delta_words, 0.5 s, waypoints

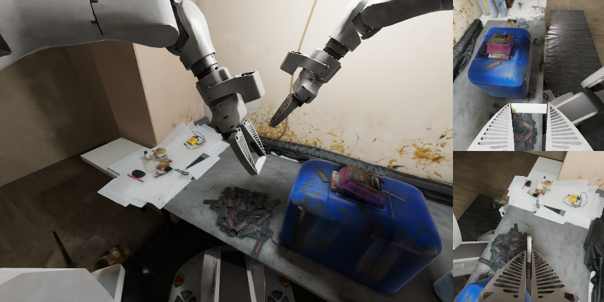R 161 256 575, -47 87 14, 20 -5 98, 7. L 79 279 385, 49 85 -18, -41 5 -91, 68. Base. Camera 615, 0 54 84, 100 0 0

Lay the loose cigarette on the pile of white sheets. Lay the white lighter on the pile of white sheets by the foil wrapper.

R right 0 open 1 L right 0 tipaway 0 close 3 B513521514
